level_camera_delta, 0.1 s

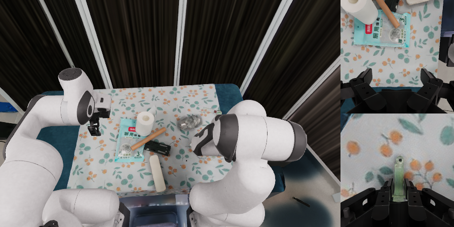R 250 1071 461, 0 100 0, -71 0 -70, 20. L -291 789 452, 1 100 2, 5 2 -100, 85. Camera 1104, 2 83 55, 100 -3 0

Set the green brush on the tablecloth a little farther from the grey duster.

R500500500500500500486
